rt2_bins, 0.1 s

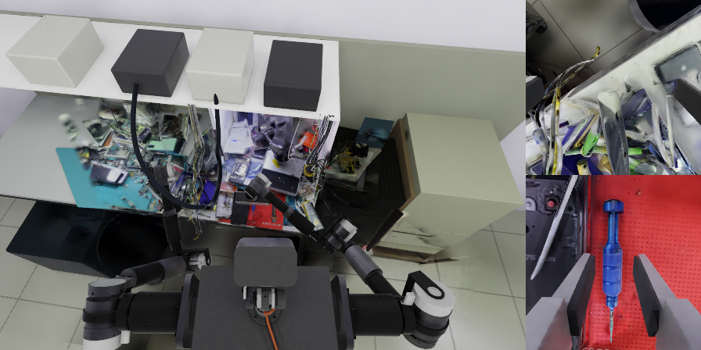R 520 53 48, 34 -1 -94, -5 -100 -1, 23. L 464 423 76, -2 0 -100, 66 75 -1, 82. Camera -85 6 1244, 53 0 -84, 1 -100 0

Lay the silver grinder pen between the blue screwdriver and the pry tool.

0 129 127 130 128 128 128 188 128 128 128 128 128 128 0
